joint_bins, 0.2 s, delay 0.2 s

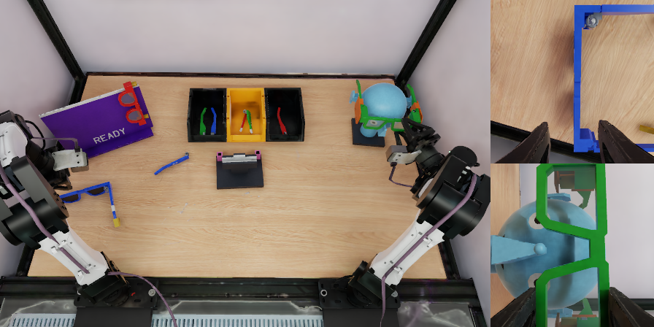R joints -39 112 43 66 -64 -91, 414 -447 167, 91 42 -1, 1 0 100, 48. L joints 36 103 79 -70 9 106, 270 461 110, 5 -16 -99, -94 -33 1, 35. Camera -164 -6 964, 50 -1 -87, 0 -100 1

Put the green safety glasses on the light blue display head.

128 132 128 132 128 128 8 128 128 128 128 128 128 98
